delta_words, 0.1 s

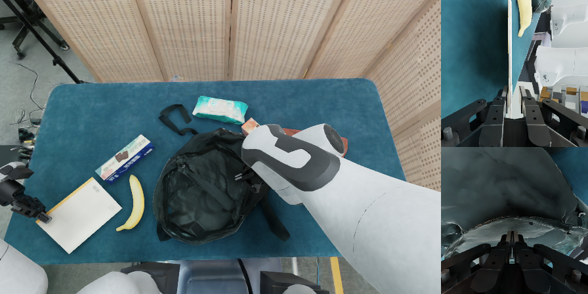R 59 722 191, -52 85 -2, 4 0 -100, 1. L -567 785 78, 74 43 -52, 32 -90 -29, 15. Camera 856, -1 93 38, 100 1 0

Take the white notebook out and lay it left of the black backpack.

R right 12 down 11 away 2 tipright 2 close 1 L right 2 near 2 tipleft 2 open 5
